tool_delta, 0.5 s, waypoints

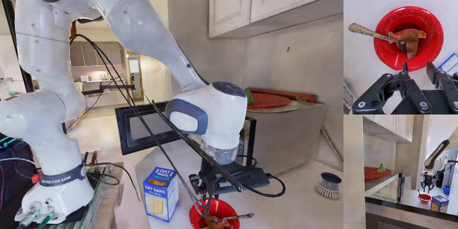R 102 376 399, -4 98 20, -98 0 -18, 38. Camera 491, -1 27 96, 100 4 0

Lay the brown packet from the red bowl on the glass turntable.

R500501508500500500501
